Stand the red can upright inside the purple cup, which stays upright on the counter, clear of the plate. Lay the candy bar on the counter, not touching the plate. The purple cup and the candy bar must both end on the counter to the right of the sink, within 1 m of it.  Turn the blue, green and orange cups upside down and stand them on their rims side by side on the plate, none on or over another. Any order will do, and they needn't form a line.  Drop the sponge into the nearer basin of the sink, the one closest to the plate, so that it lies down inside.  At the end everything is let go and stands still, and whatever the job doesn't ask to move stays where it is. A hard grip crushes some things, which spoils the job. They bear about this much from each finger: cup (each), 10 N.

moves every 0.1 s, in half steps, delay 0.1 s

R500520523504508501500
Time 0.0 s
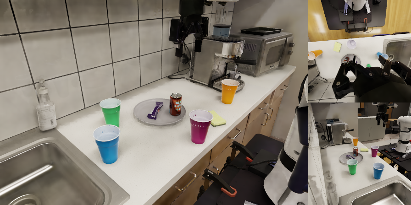C527 R527540407501600498427499432086e616458330

R500540545507518503500
R501552558508524501500
R505562570509526499500
R505564577511524500500
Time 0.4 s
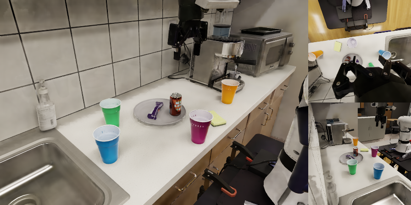C527 R526545412499600501423500437086e613457331

R502562578511524498500
R504564579511524498500
R504564581511526498500
R502562578511524500500
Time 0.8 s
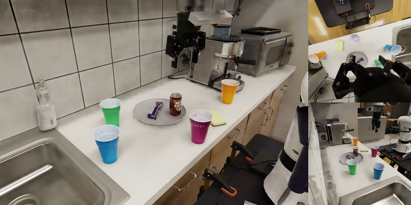C527 R526554422500600506416503446086e607455336

R502564578511526500500
R502566580511528500500
R502564578513528501500
R502564578512528502500
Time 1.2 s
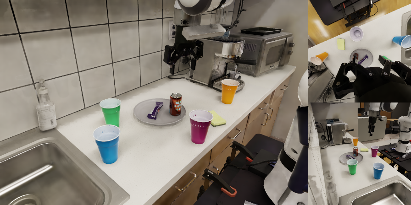C527 R526564433500599511410504457086e599453343

R502564580510528502500
R502562578510528502500
R501562582510528502500
R498562585509528504500
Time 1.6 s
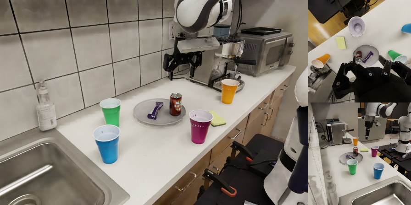C527 R527573443500599516405505469086e592453351

R495560586507528503500
R496560588507528503500
R496560590506528502500
R495558586506526502500
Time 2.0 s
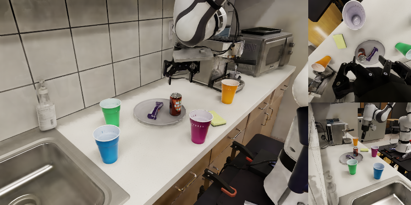C527 R527582453500598519402504482086e586455361

R495544569506518502500
R494538560506516502500
R495530552507516503500
R497524548507514503500
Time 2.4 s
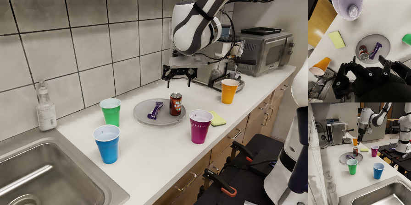C527 R527590462500598521400502491086e580458370

R498522544506514502500
R500518539506512502500
R499516536506510500500
R501514532506508500500
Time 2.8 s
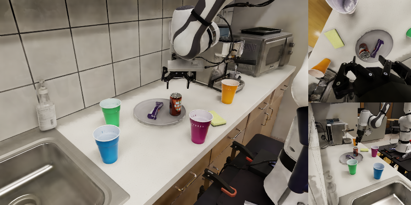C527 R527593466500597523400501497086e578460374

R499512530504508500500
R499512530504508501500
R498510527504508501500
R498506523504506501500
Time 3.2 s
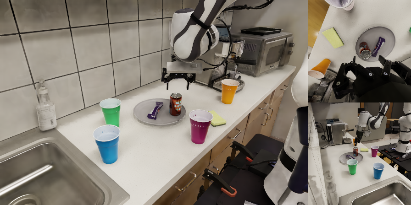C527 R527595468500597524400500500086e577461377

R500504517
R499500515
R499500513
R499498513
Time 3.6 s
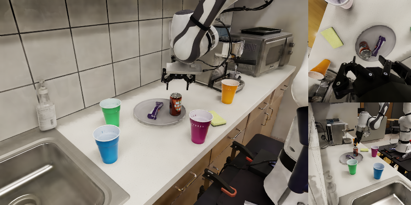C527 R527596470500597525400500502086e576461378

R500500511
R500500506
hold
hold
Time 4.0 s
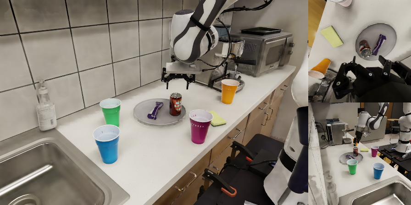C527 R527596471500597526400500503086e576462378

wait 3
R498520506
R498540512
R499554515
R499562515
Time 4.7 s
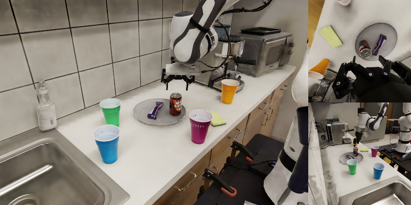C527 R527598472500597526400500502086e575463380

R498554512
R498542510
R496526509
R497516507
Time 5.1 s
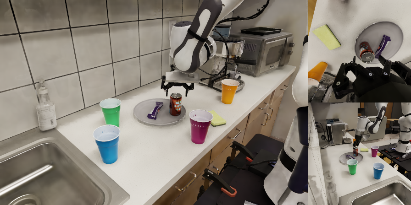C527 R527606473500597525400500502086e571466385

R498508506
R499504504
R499502502500500500460
R500500500500500500460
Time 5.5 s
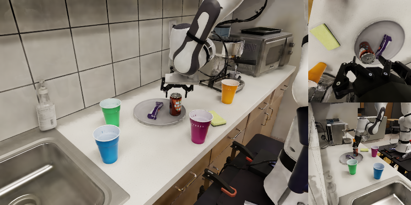C527 R526608473500597526400500502085e570467386

R500500500500500500461
R500500500500500500471
R500500500500500500479
R500500500500500500487
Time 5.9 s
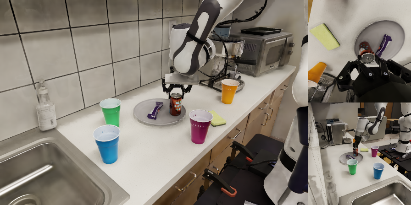C527 R526608474500597526400500502058e570467386

R500500500500500500487
R500500500500500500487
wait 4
R502480501
R502460501
R502436501
R503412499
R505396493
